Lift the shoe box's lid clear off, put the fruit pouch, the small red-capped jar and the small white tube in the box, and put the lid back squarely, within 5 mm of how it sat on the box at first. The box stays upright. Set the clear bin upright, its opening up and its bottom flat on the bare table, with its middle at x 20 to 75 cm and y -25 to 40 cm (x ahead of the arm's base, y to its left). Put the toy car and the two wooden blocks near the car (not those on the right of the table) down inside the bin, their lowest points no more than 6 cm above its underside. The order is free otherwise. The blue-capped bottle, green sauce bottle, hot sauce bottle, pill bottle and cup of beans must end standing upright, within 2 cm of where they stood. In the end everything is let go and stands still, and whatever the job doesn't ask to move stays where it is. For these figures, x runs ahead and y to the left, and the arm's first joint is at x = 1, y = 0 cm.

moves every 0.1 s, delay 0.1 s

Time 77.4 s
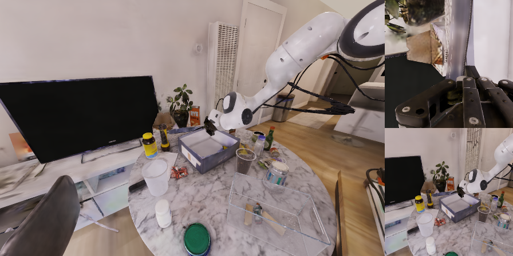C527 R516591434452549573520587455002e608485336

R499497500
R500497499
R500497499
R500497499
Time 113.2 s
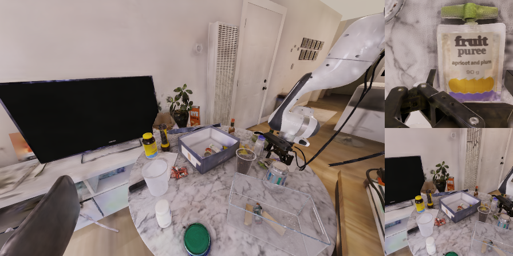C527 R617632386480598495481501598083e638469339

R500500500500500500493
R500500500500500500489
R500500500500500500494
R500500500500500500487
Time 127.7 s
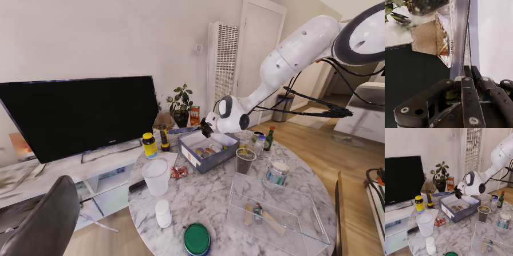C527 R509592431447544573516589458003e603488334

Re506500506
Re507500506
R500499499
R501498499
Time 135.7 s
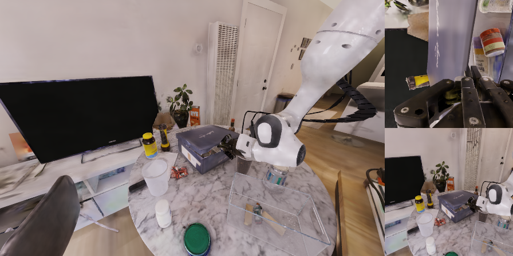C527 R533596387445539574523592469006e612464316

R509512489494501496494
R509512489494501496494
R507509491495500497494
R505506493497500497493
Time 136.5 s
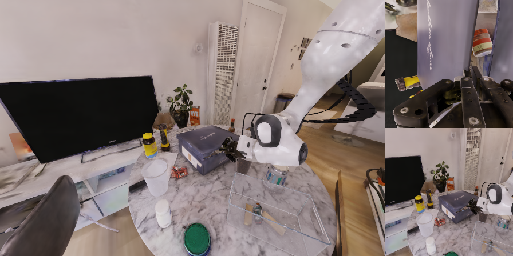C527 R535599384447545572526589463007e612464316

R501498500
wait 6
R500499502
R500499502
R500499502
R500499502
R500499502
R500499502
R499497502501500501514
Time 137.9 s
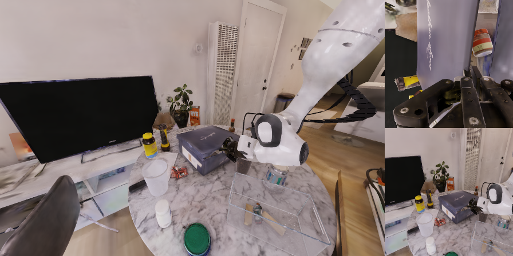C527 R536599384447545572527589463007e612463316

R499496503
R499494503501500501514
R499493502500500501505
R502495497
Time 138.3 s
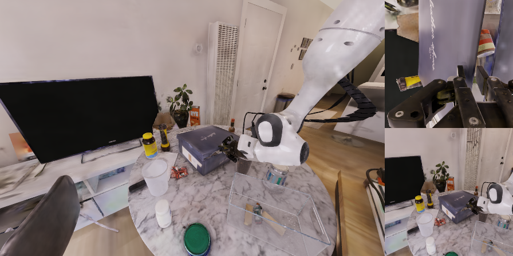C527 R536598384448545572526589464022e613463316

R503495494
R504491491
R505486491
R504475492
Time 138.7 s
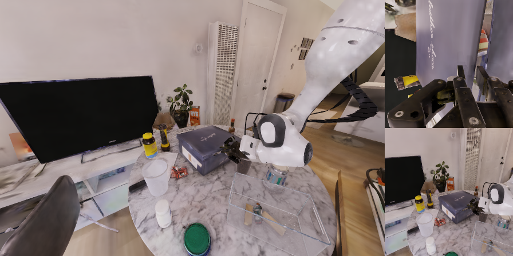C527 R538598381448546572527589463022e614462314

R504466493
R505453491501500501524
R506443488501500501524
R509430485501500500540
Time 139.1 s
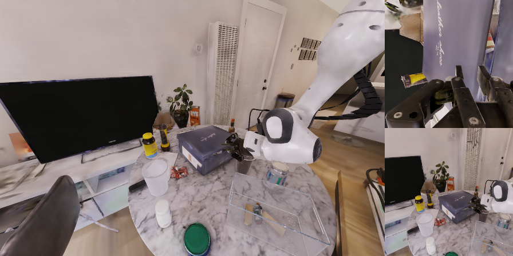C527 R539590379448545572526589463035e620456309

R511421482501500500540
R511427483501499501540
R509437484501499501535
R507458489501499501525
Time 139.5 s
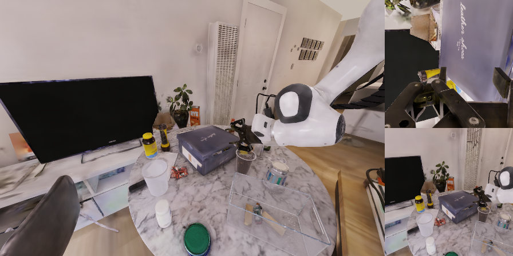C527 R542570375448545572526589463072e631448298

R504477494501500500516
R500490498500500500507
R497496500
R495498501
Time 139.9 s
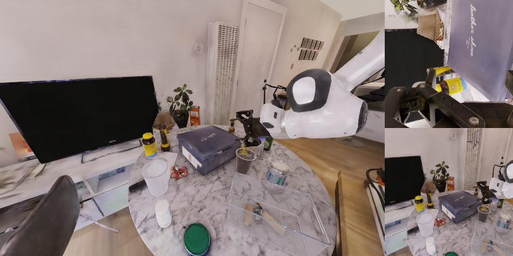C527 R544565373448544573526590464088e637446293

R495497502
R494497502
R494497502
R495497502
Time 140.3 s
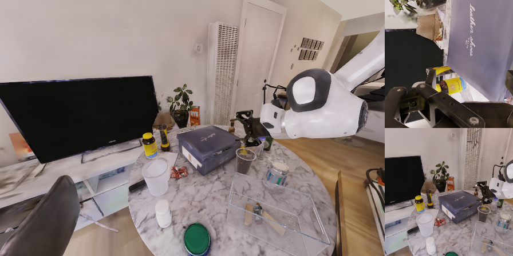C527 R544565373448545573526589464088e637446293

R496498501
R498500501
hold
hold
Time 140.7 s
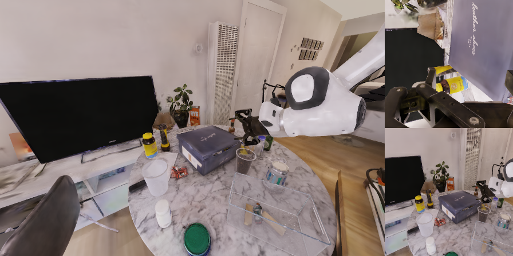C527 R543564373447545572526590464088e637446293

R500502500
R500502500
R500502500
R500502500
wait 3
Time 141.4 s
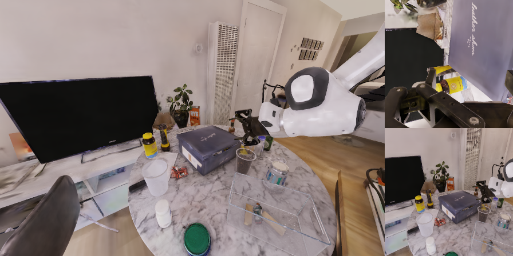C527 R543564373448545572526589463088e637446293

hold
hold
hold
hold
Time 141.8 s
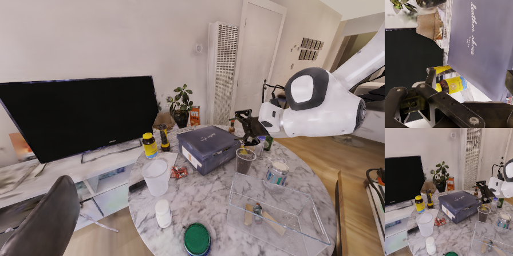C527 R543565373448545572526589463088e637446293

hold
hold
hold
hold
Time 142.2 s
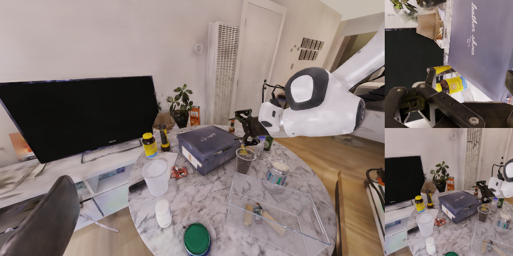C527 R543564373448545572526589463088e637446293

hold
hold
hold
hold
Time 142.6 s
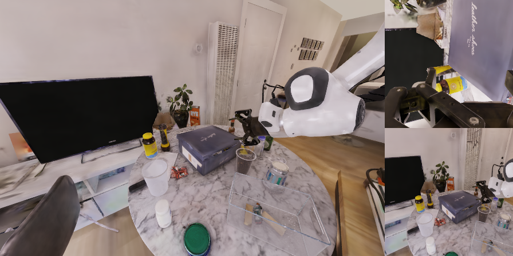C527 R543564373448545572526589463088e637446293

done
